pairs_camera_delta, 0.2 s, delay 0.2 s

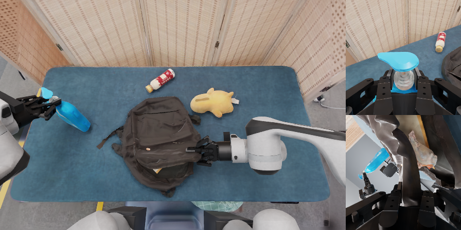R 73 148 751, -96 7 26, 15 94 31, 9. L -452 -56 698, 35 -47 81, 89 43 -14, 33. Camera 878, -1 -40 -92

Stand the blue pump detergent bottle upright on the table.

R: position x=+1 y=+1 z=-1 grip=-9 | L: position x=-3 y=+0 z=+12 rotation rx=+4.5 ry=+2.9 rz=+2.1 grip=-32
